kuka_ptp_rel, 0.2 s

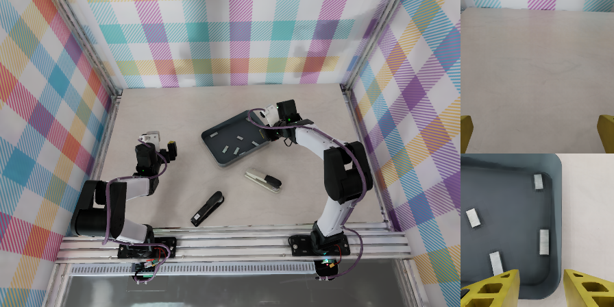R joints 16 103 69 -16 -9 -17, 444 -153 90, 55 31 -77, 57 -82 8, 31. L joints -5 83 22 36 -9 -5, 381 295 87, 90 7 -42, 8 -100 1, 93. Camera -164 2 951, 50 0 -87, -1 -100 -1

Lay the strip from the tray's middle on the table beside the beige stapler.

R: PTP_REL {A1 3.00, A2 8.80, A3 15.89, A4 -14.10, A5 0.02, A6 -4.80}
R: GRIP(31.1)
